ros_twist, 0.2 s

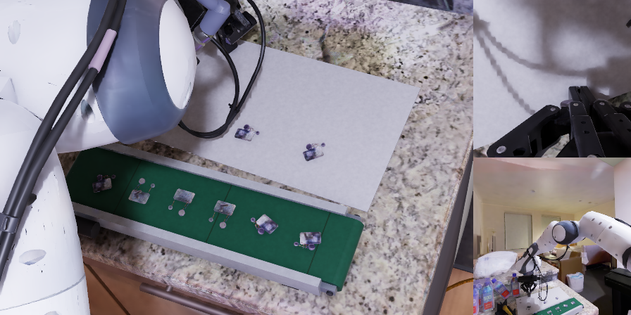R 718 18 15, -1 0 -100, 67 75 -1, 8. Camera 9 -204 863, 51 19 -84, 10 -98 -16

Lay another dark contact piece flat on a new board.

twist: {linear: {x: -0.007, y: -0.006, z: 0.045}, angular: {x: 0.00, y: 0.00, z: 0.02}}
gripper: {position: 0.000}
